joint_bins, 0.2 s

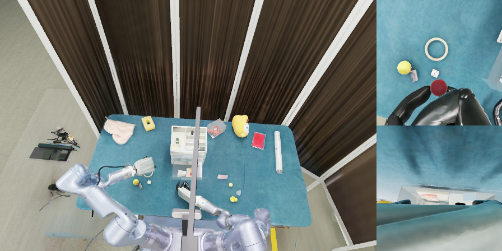R joints 25 -120 21 -69 -126 33 -101, 348 21 48, 82 -9 -57, 2 99 -12, 89, tips -11 82 131, -18 155 138, -23 80 86, -37 79 75, -49 78 59. L joints -45 -57 9 -92 106 58 31, 375 260 164, 13 4 -99, 37 -93 1, 17, tips 22 94 106, 44 114 131, 40 80 83, 47 80 63, 64 78 56. Camera -137 0 1352, 57 4 -82, 9 -100 2

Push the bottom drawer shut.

132 128 130 131 128 128 132 234 128 128 128 128 128 128 128 128 128 128 128 128 128 128 128 128 128 128 128 128 128 128 17 128 128 128 128 128 128 128 128 128 128 128 128 128 128 128
